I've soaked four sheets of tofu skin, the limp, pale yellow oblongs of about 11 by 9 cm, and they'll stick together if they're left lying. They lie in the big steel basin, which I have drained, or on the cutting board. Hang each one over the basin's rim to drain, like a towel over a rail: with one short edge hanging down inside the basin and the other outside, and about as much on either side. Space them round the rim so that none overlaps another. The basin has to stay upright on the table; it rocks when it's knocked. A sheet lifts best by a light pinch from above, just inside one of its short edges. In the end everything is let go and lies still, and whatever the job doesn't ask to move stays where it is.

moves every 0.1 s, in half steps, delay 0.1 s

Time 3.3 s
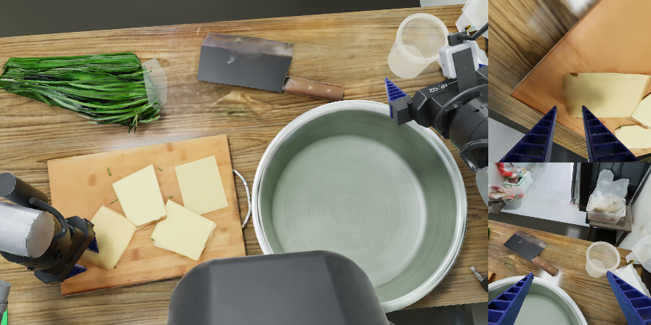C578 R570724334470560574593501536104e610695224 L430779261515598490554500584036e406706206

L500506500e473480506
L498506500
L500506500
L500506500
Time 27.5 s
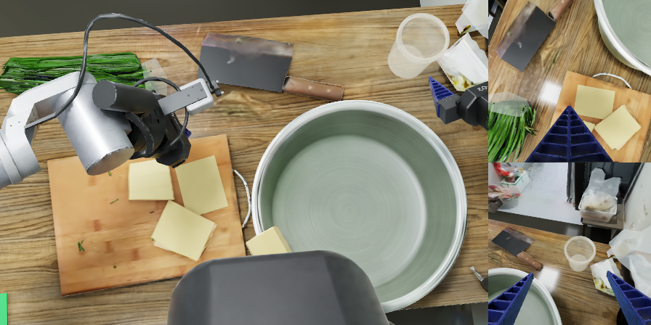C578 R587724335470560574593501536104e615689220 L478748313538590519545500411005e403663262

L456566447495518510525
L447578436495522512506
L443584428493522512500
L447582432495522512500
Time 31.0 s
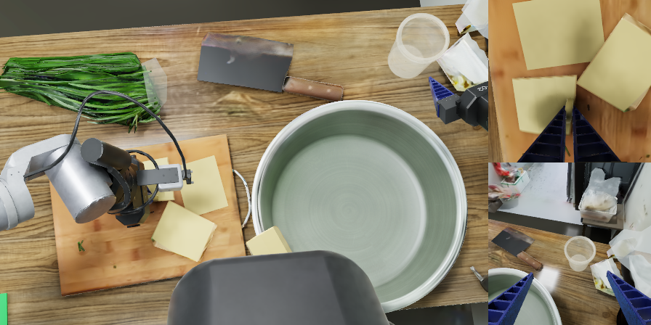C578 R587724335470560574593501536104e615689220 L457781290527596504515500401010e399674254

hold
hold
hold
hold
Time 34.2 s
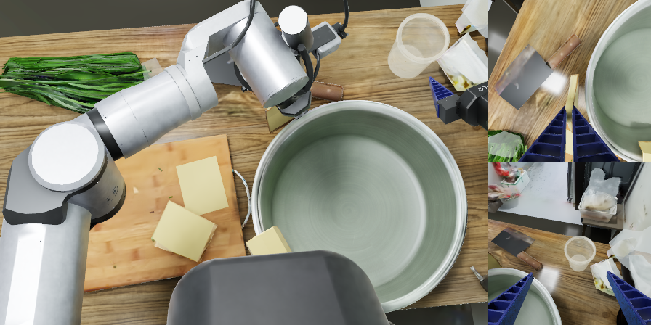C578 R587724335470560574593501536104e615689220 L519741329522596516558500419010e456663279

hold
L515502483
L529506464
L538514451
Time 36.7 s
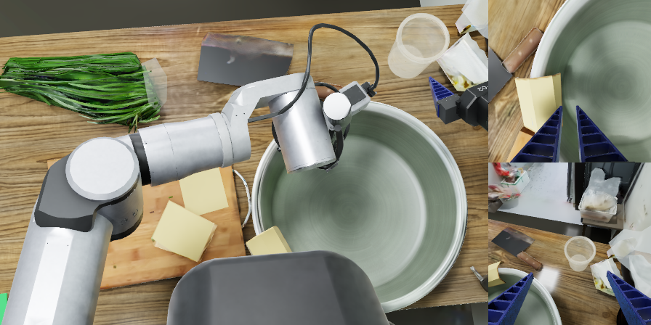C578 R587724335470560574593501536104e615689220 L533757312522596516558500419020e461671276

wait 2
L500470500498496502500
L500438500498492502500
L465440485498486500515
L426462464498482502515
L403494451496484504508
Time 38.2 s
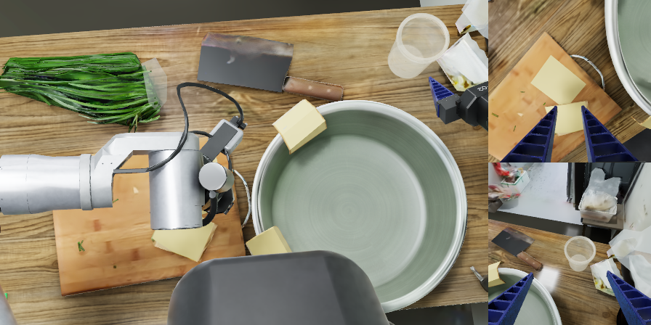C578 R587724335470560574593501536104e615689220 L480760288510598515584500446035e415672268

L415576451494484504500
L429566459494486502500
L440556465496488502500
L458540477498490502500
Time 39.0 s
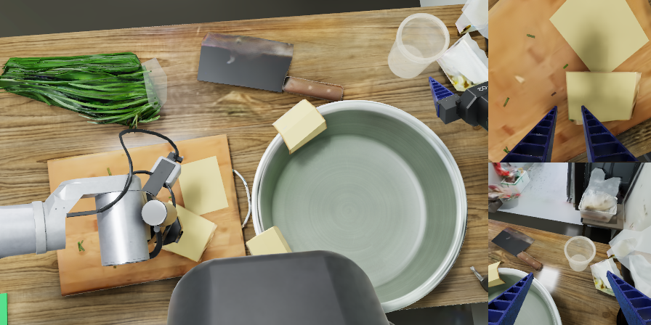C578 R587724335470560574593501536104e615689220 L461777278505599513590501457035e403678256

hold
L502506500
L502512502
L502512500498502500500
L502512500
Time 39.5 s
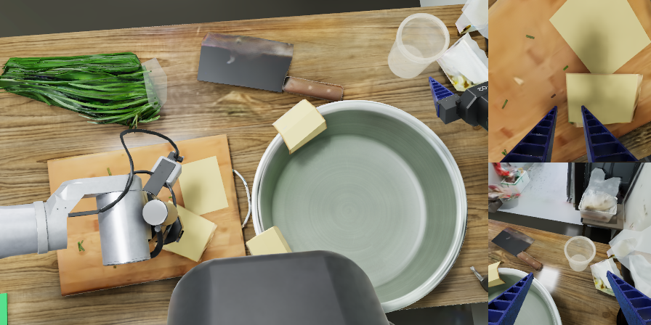C578 R587724335470560574593501536104e615689220 L461779279506599513590500457035e403678256

L504514500
L502510500
L500506498
L500506500
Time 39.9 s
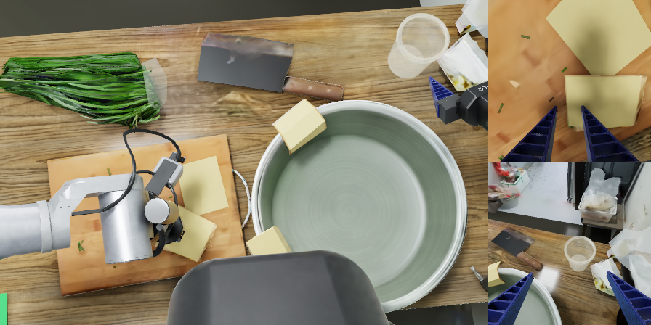C578 R587724335470560574593501536104e615689220 L462781279506599512590500457035e404679256

L502508500
L502508500
L500508498
L500500500
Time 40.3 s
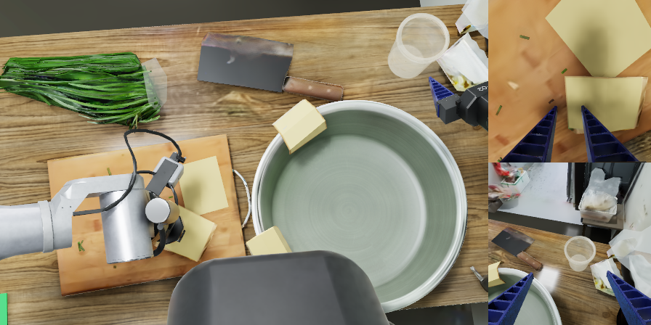C578 R587724335470560574593501536104e615689220 L462782279506599512590500457035e404680256

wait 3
L500498500
hold
L500498500500500500465
L500498500500500500465
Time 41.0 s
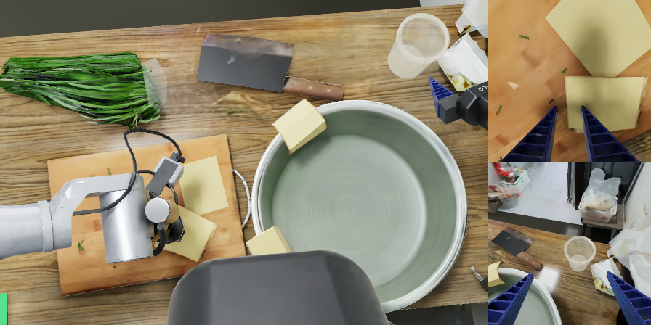C578 R587724335470560574593501536104e615689220 L462781279506599512590500457028e404680256

L498500502500500500479
L498500502500500500492
L500500502500500500492
L500500500500500500492
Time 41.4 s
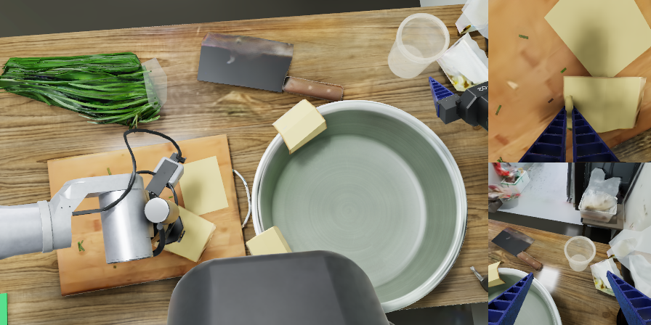C578 R587724335470560574593501536104e615689220 L462781279506599512590500457009e404680256

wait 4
L508480501
L516462503
L530440506502498500492
L536426507
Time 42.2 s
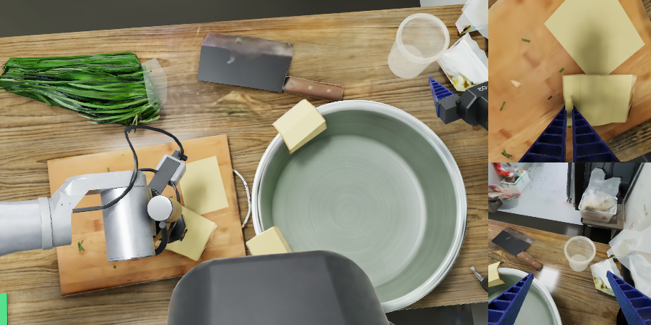C578 R587724335470560574593501536104e615689220 L463776279505599512591500458009e405678258

L550416508502494498492
L553414510502490498492
L559418514500490498492
L562422523500488498492e545492536
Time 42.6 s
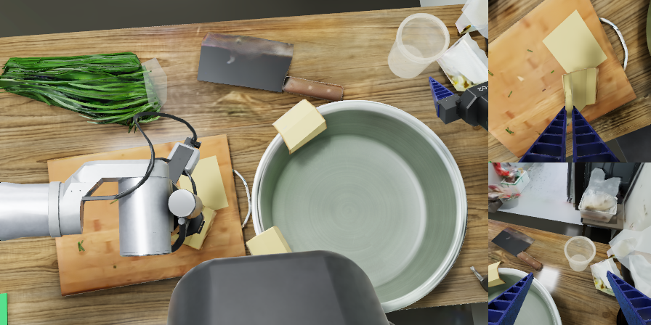C578 R587724335470560574593501536104e615689220 L473760280504599512593501464009e409673264

L570434535502488498492e559498537
L573444544502488498492
L574454552502488500492
L574462558502486500492
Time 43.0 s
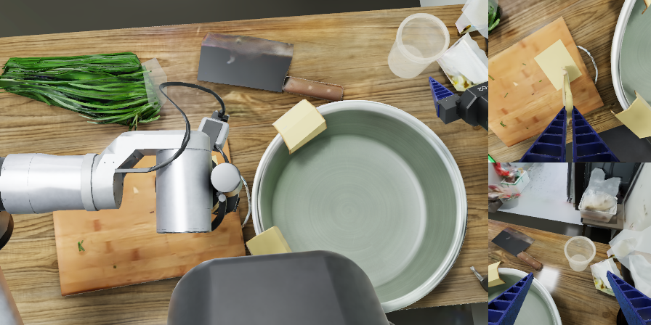C578 R587724335470560574593501536104e615689220 L487747287504599513596500472009e421671272

L559472547500488500492
L541480535500492500492
L521490518
L506496506
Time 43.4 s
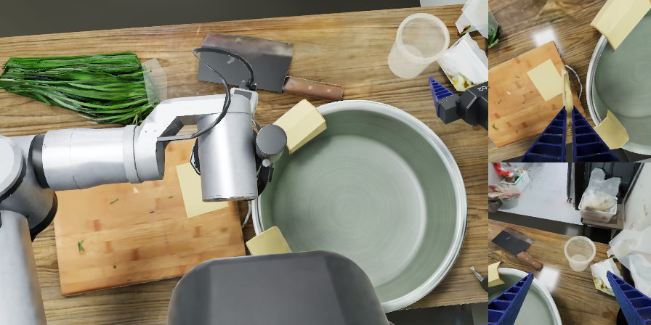C578 R587724335470560574593501536104e615689220 L498741296503599514598500479009e433669276

L500500500
hold
hold
hold
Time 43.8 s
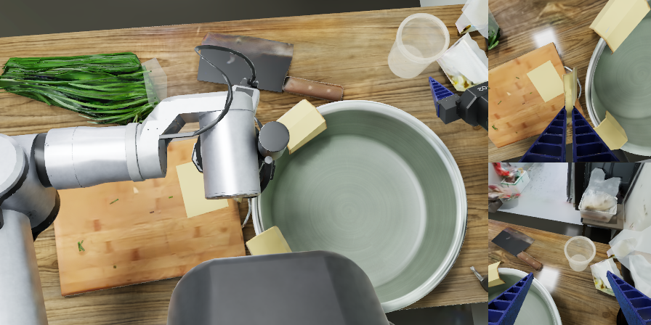C578 R587724335470560574593501536104e615689220 L498741296503599514598500479009e434669277

L523504494
L545508489
L557516486
L559522486
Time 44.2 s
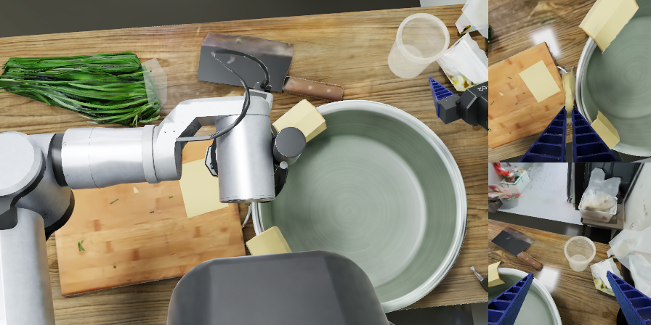C578 R587724335470560574593501536104e615689220 L504742295503599513598500479009e439670277

L555532488
L547536491e548504500
L533540492e536504499
L524540496
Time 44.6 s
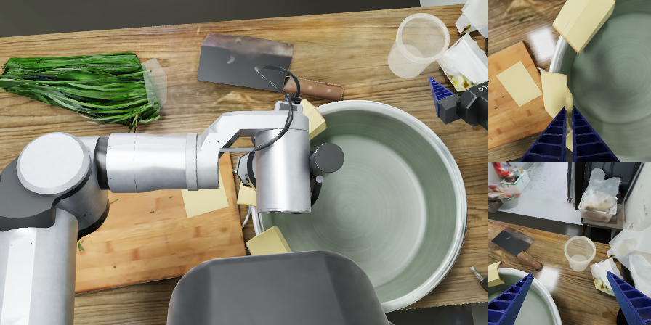C578 R587724335470560574593501536104e615689220 L515749292503599513598500479009e450672277

L512534497
L504530498
L500518500
L500506498
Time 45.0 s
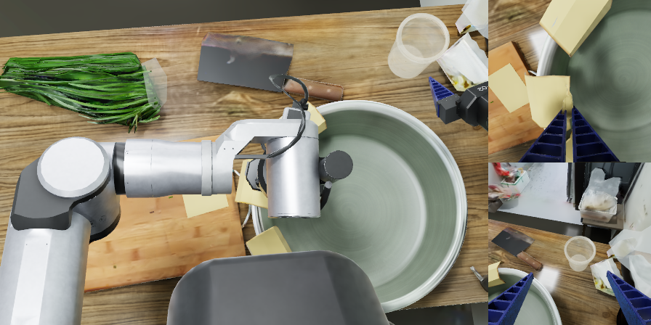C578 R587724335470560574593501536104e615689220 L518755292502599514598500479009e453674276

hold
hold
hold
L506502496
L512502497
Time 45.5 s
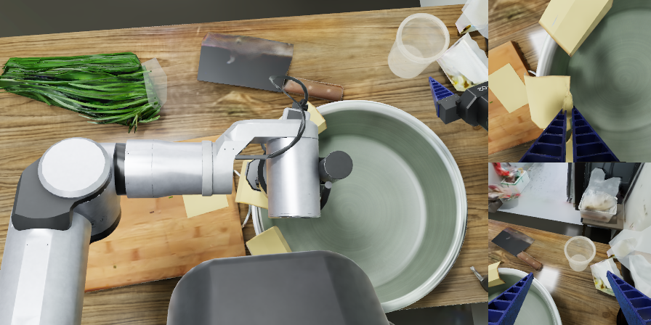C578 R587724335470560574593501536104e615689220 L518755292502599514598500479009e453675276

L508502499
L502500500500500500514
L500498500500500500513
L500498502500500500509
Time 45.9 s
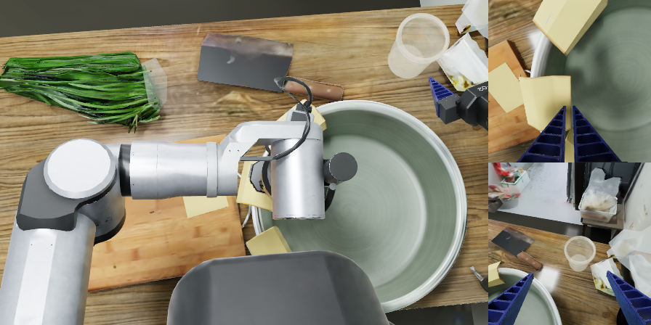C578 R587724335470560574593501536104e615689220 L519756291503599513598500479015e455675276

L500500502
hold
hold
hold
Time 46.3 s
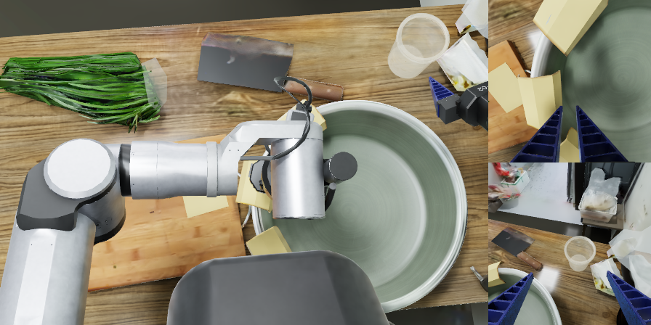C578 R587724335470560574593501536104e615689220 L519756292502599513598500479020e455675276

hold
hold
hold
hold
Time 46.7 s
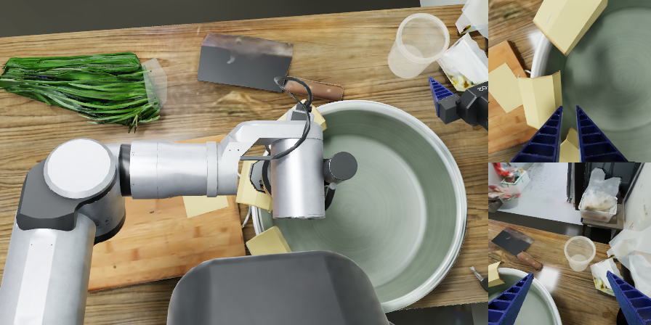C578 R587724335470560574593501536104e615689220 L519756292503599513598500479020e455674276

hold
R471506486498492496460 L500468500
R444512474495482490460 L500438500
R413520457491472485460 L472422502502500498540
R395522450491466481465 L440422497502500500540
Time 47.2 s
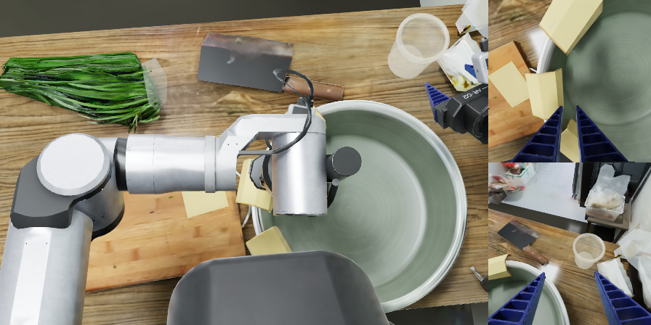C578 R580726331467564570590498544064e615689220 L518747292503599513598500479027e452671277

R386522447491464481478 L408450497502500500540
R386520447491464481492 L394478496500502498540
R386520447491464481500 L380492491498500500538e383478481
R386522447493464481500 L384490489500500500522e386472471
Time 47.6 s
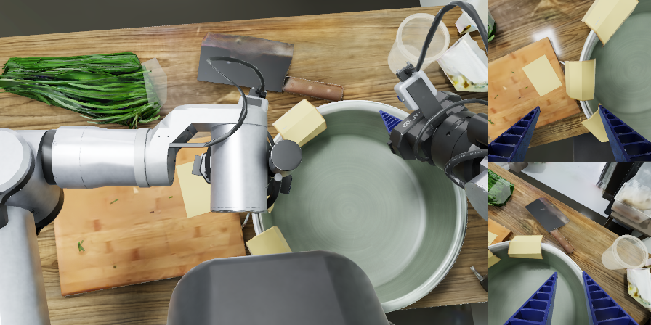C578 R557732320461573556575490565037e615689227 L498738292503599514598500480089e433665277

R388522447493462481500 L380490491500502502507
R386520445491462481500 L382492491
R386520447491464481500 L382490493
R384520447491464481500 L382490491
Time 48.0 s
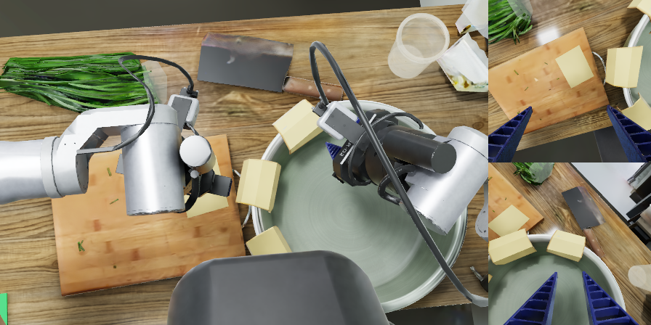C578 R535737309460582540554485583037e608692242 L473736291502599514598501479103e410659268

R388520447491464481500 L384490491
R388520447491464481500 L382490491
R392528448491464481500 L382490491e431470407
R393534450491462481500e398492581 L380490493e443468407
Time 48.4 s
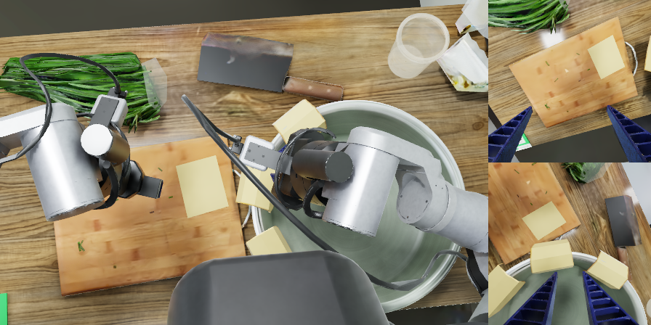C578 R508743296464591522525486596037e588697261 L444733290502599514598501478103e391650249

R407556455490462479500e405484569 L382492493
R419574462490460477500 L380490495
R438596467490462477500 L402492495
R452606474492464477500 L428496497
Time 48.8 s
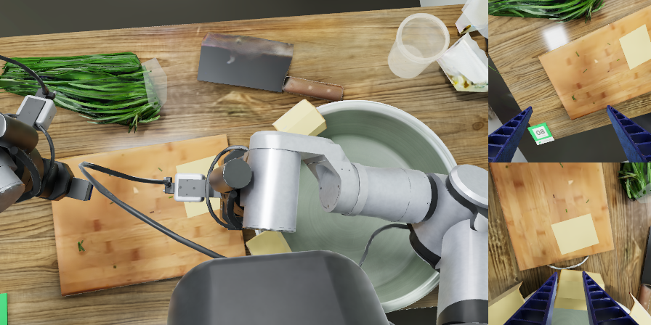C578 R492755288473596508498491600037e570697271 L424731289502599514597501478103e383644235

R471598484494472479500 L466500497
R477582488493478485500e443496506 L488502499
R486560495495486490500e457492507
R490542497499488492500
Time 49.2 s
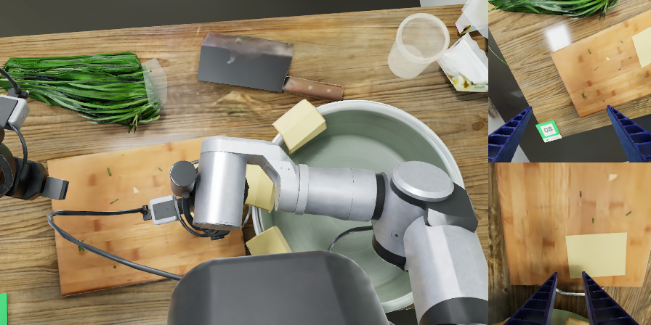C578 R485775284485599498476499597037e556698272 L417731289502599514598501479103e382641230

R494520498500494496500
R498504498
hold
hold
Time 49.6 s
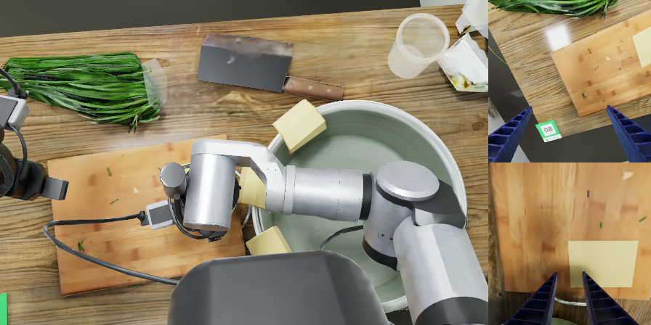C578 R484777283486599497474499596037e553697272 L417731289502599514598501479103e382641230

R500504502
R498510504
R498512504
R498512502
R500514500
R500512500e497492508
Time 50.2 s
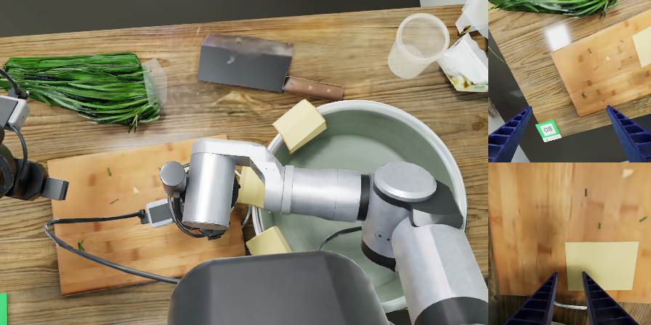C578 R484779284486599497474499597037e552697272 L417731289502599514598501479103e382641230

R500508500e497488510
R502504502
R502506500
R500508500
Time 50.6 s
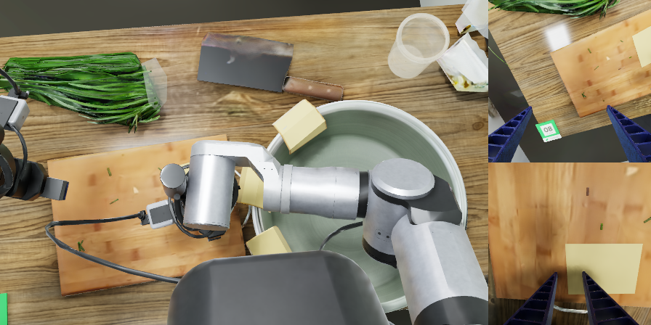C578 R484781284486599498474499596037e552697273 L417731289502599514598501479103e382641230

R500508498
R498506498
R500500500
hold
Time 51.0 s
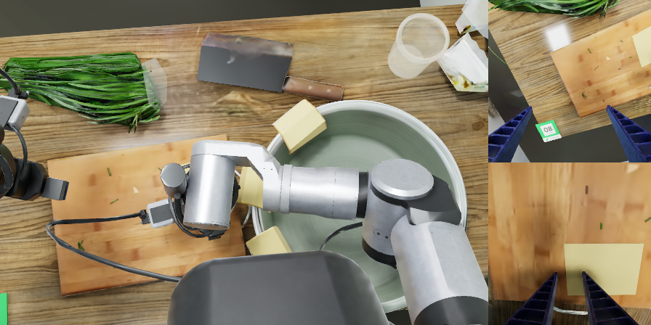C578 R484782284487599498474499597036e552697273 L417731289502599514598501479103e382641230

hold
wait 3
R500500500500500500464
R500500500500500500464
R500500498500500500479
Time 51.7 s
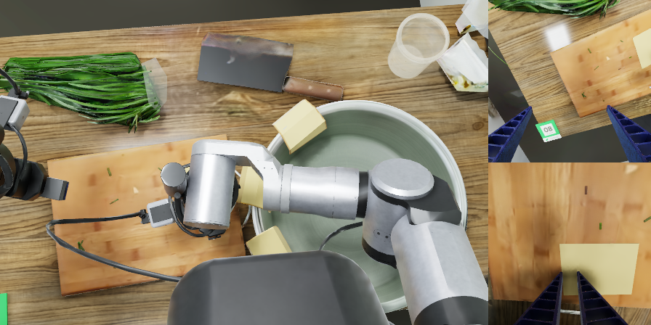C578 R484782284486599497474499596009e552697273 L417731289502599514598501479103e382641230

R500500500500500500492
R500500500500500500492
R500500500500500500492
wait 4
R497478510
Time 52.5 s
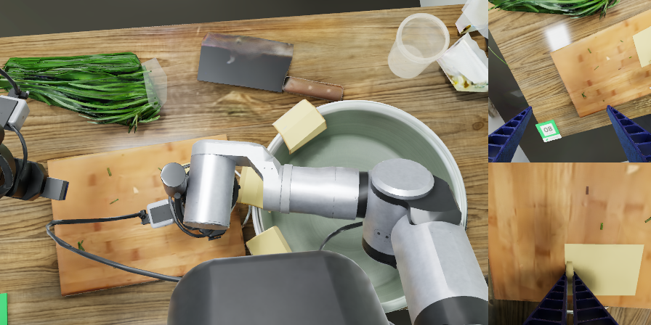C578 R484782284486599497474499596009e552696273 L417731289502599514598501479103e382641230

R495458520
R489428539502502500492
R488412549502504500492
R487402563502508502492
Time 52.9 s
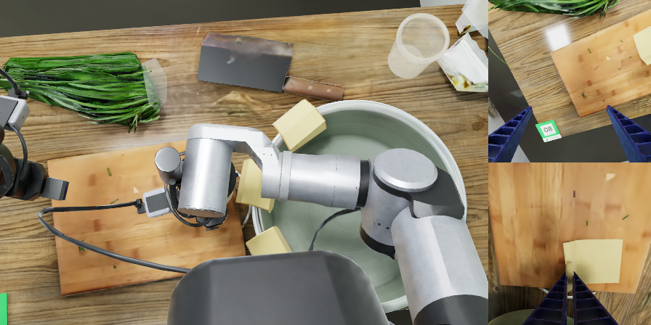C578 R483772289487599497475500597009e551692276 L417731289502599514598501479103e382641230

R491402568500510502492
R506416583502512500492
R519430592502514500492e503436534
R537454599500514500492e512444529
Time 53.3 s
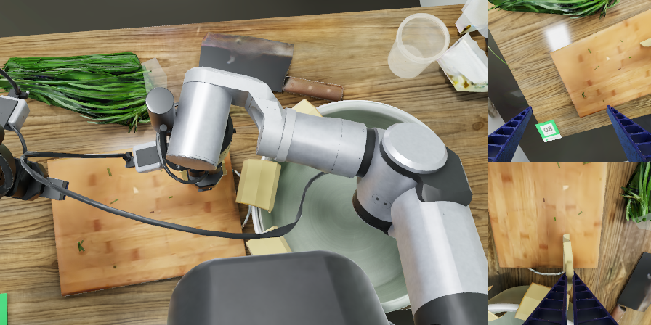C578 R483753304486599498482499598009e550682283 L417731289502599514598501479103e382641230

R548470608502512500492
R559482601500514500492
R559484599500514500492
R569486591500514500492
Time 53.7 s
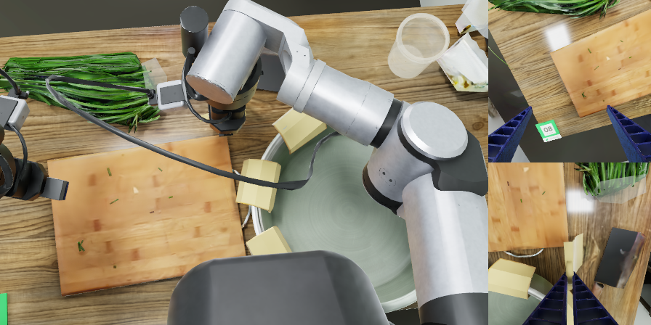C578 R494748325487599500490499599009e552673287 L417731289502599514598501479103e382641230

R578486586500514500492
R589486573500514500492
R596486563500514500492
R602488554500514500492
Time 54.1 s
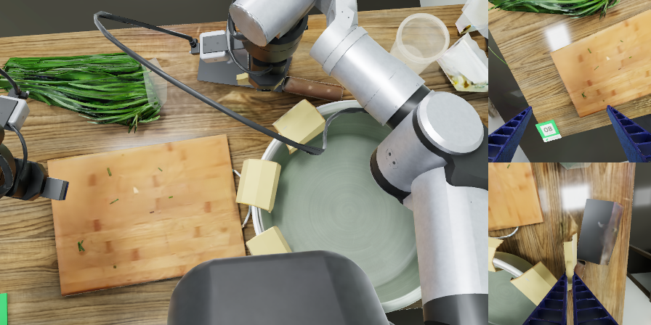C578 R511746341487599501498499600009e555669288 L417731289502599514598501479103e382641230

R603488544500514502492
R608488524500512502492
R612492506500512500492
R609492488500512500492
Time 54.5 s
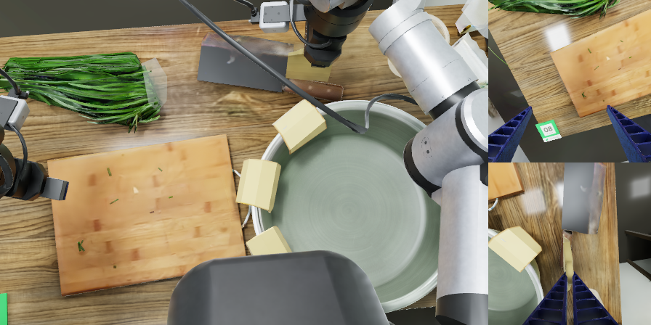C578 R537743349487599502508499600009e569666287 L417731289502599514598501479103e382641230

R606490476500512502492
R589494467500508500492
R571496461500506500492
R545498465498504502492
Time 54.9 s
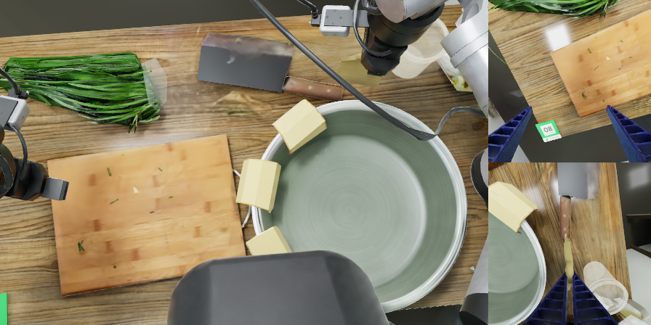C578 R557742343487599503516499599009e587667282 L417731289502599514598501479103e382641230

R534500472
R513500485
R504500494
R496498500
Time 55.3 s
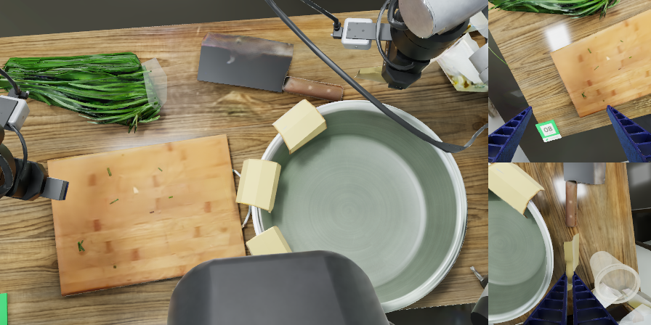C578 R562742339487599503517500599009e593667279 L417731289502599514598501479103e382641230

hold
hold
hold
hold
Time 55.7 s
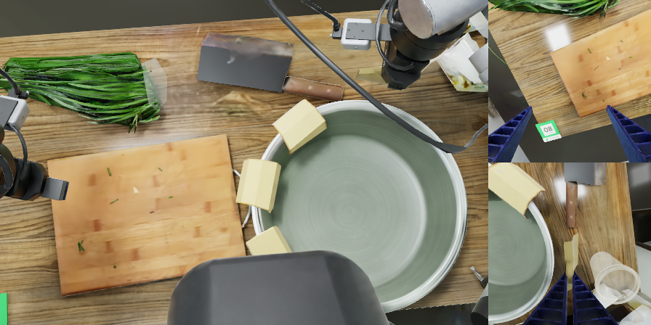C578 R562742339487599503517500599009e593667279 L417731289502599514598501479103e382641230

hold
hold
R496500478
R491502453
